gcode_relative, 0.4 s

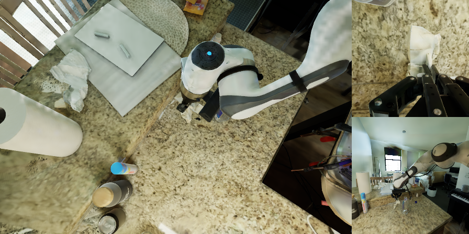R 689 252 89, 7 2 -100, 8 100 2, 8. Camera 591 495 821, 14 -23 -96, -85 -52 0

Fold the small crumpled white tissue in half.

G91 G1 X-0.6 Y-2.3 Z-10.0 A-0.2 B-0.1 C0.1 S0.0
